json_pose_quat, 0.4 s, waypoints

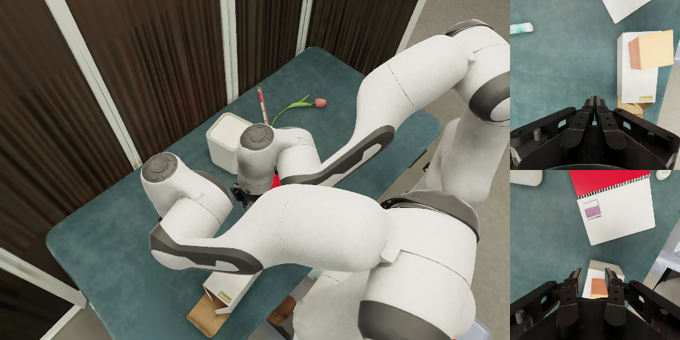R 320 203 204, 0 2 -100, -92 -39 -1, 34. L 371 386 240, 0 -2 -100, -99 -11 0, 1. Camera 1 499 1107, 39 -36 -85, -68 -74 0
{"right": {"position": [0.320, 0.203, 0.204], "rotation": [0.010, -0.834, 0.552, 0.006], "gripper": 0.034}, "left": {"position": [0.371, 0.386, 0.240], "rotation": [0.007, 0.745, -0.666, 0.009], "gripper": 0.001}}

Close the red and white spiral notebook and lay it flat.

{"right": {"position": [0.361, 0.074, 0.162], "rotation": [0.022, -0.873, 0.486, 0.034], "gripper": 0.000}, "left": {"position": [0.415, 0.261, 0.178], "rotation": [0.013, 0.825, -0.564, 0.016], "gripper": 0.000}}
